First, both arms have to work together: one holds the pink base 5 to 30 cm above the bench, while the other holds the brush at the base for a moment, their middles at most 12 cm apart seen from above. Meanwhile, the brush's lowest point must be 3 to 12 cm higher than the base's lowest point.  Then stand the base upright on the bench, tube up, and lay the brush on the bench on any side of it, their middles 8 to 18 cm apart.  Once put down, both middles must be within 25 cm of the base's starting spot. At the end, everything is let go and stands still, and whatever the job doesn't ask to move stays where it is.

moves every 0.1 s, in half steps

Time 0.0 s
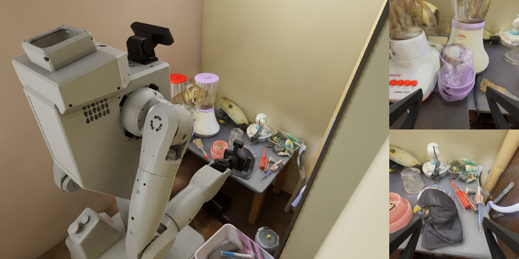C534 R563704488559533573578498438089e458697368 L471704567562533571575499434089e372697442

R494508502496492501460 L518508483500504500500
R487512506493482504460 L537514464499510503500
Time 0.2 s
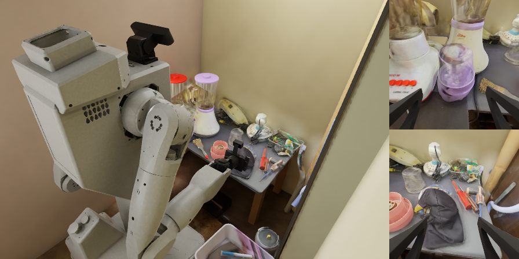C534 R562704489557534575580498440064e460697367 L473704566563533570575500433089e372697442

R482522508485472505468 L562526439499518503500
R480530509481466506489 L575530428499520503500
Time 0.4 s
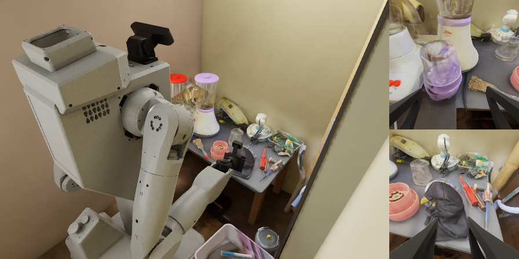C534 R560708489548540578586497449042e466697363 L480707560567534566571499429089e372697442

R479530511479462507500 L581536422499522503500
R479532511479460507500 L583536421499524503500
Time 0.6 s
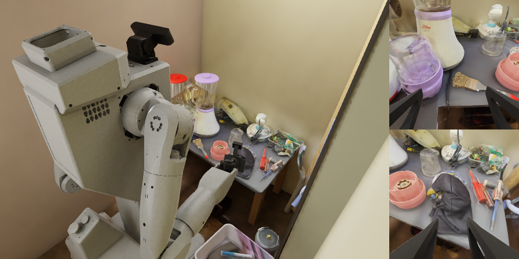C534 R558711490536547581592496461042e475696359 L488711551572535561565499424089e372697442

R480532511479460507500 L583534421499524504500
R479532511479460507500 L584534423499524504500
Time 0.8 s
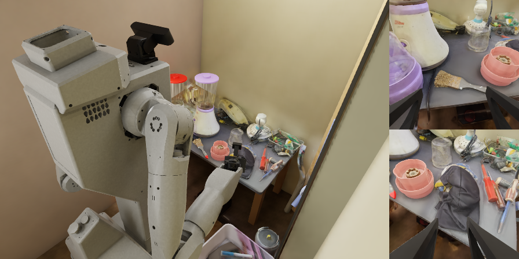C534 R556715491523554581597497475042e485695356 L497714543576536554559499419089e373698443

R482528510481466506500 L591534431499526503500
R486522509485470505500 L596534440499528503500
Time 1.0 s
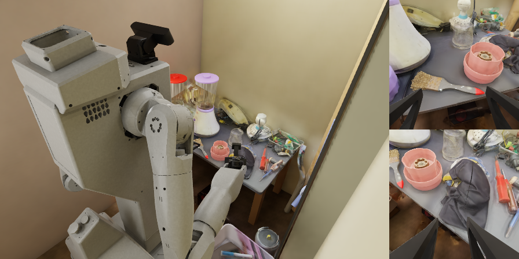C534 R554718492512560579599498486042e495694354 L507718536580537546551498414089e376699445

R489516506489476504500 L590528466501528502500
R489514506491482503500 L583522485503528501500
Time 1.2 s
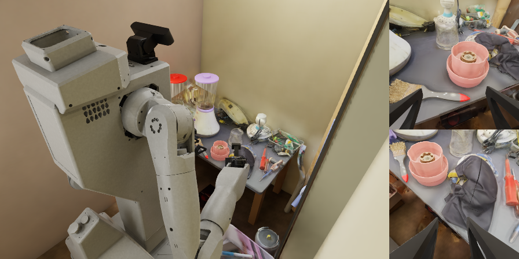C534 R554719492506563578600498494042e501692353 L516721532585538538541498409089e380702451

R493508504494490502500 L563516498504522501500
R495502504 L547510501504516501500
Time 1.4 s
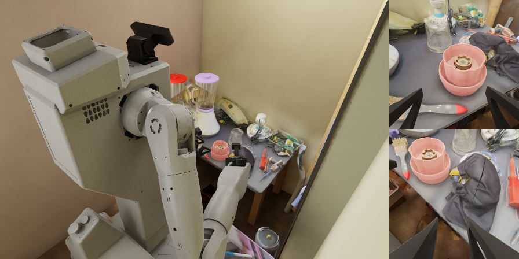C534 R554720492504564577600498496042e503692353 L522722533587537533536499407089e383703456

R494498502 L523504499503508501500
R492500501 L508504491
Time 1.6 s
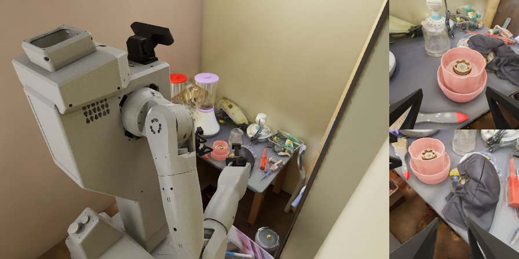C534 R554720493504564577600498496042e504692354 L524722533588537531534500406089e384704459

R492500501 L497504492
R492498503 L497504492
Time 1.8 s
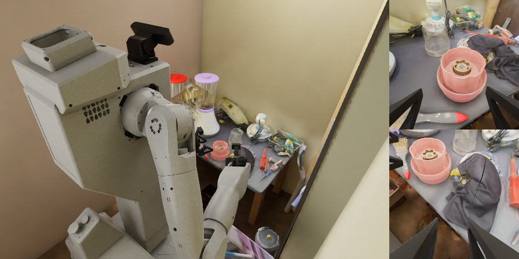C534 R553720493503564577600499497042e504692354 L524722533588537531534500406089e384704459

R496498501 L497504492
L498504494
